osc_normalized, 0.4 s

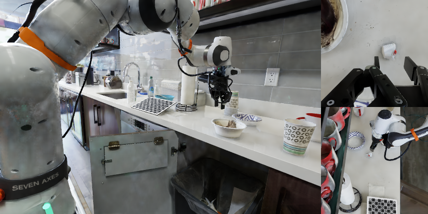R 794 -2 101, 18 2 -98, 33 94 8, 45. Camera -3 -422 269, 64 73 -21, 76 -65 3

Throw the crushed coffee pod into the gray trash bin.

[0.066, 0.018, -0.027, 0.001, 0.003, 0.002, -0.04]
